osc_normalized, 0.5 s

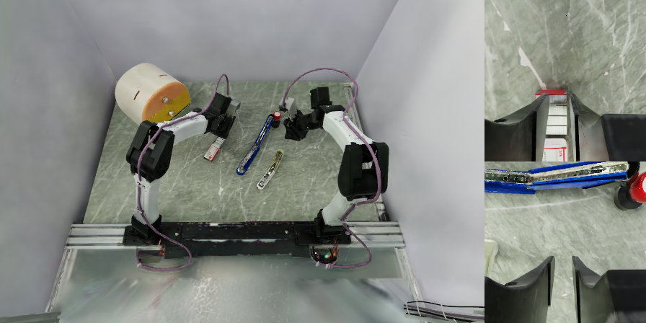R 367 -197 110, 31 62 -72, 90 -44 0, 19. L 419 55 37, 50 -27 -82, -48 -88 0, 21. Camera -185 -7 936, 46 -1 -89, -1 -100 1

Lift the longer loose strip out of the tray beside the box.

[0.000, 0.000, 0.000, 0.000, 0.000, 0.000, 0.57, -0.010, 0.004, -0.038, 0.012, 0.021, 0.002, 0.51]
